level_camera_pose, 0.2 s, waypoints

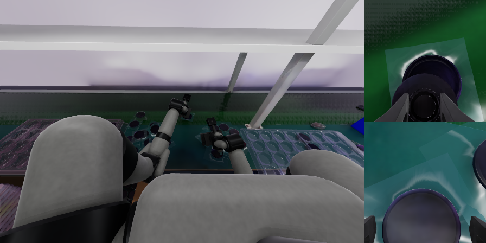R 160 536 385, -16 74 65, 97 -1 25, 75. L 31 505 559, 28 75 60, 91 0 -42, 25. Base. Camera 556, 1 72 69, 100 -1 0
R540634346484574565597499525075 L508626390528575560591500458025 B500500500

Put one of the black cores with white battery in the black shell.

R540634346484574565597499525076 L510627392528575560591500458018
